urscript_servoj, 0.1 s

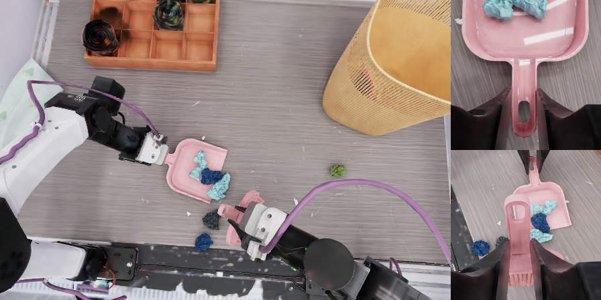R joints 60 50 40 -12 -5 -3, 141 -21 217, 36 86 -37, 92 -39 1, 22. L joints -8 101 62 -57 44 98, 265 172 51, -18 -68 -71, -97 24 1, 25. Camera 161 -1 751, 18 1 -98, 7 -100 0
servoj([1.0542, 0.8735, 0.6980, -0.2072, -0.0937, -0.0481]) # right
rq_move(192) # right
servoj([-0.1412, 1.7691, 1.0827, -0.9953, 0.7716, 1.7177]) # left
rq_move(182) # left

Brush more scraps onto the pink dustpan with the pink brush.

servoj([1.0627, 0.8707, 0.6943, -0.1782, -0.0788, -0.0333]) # right
rq_move(255) # right
rq_move(255) # left
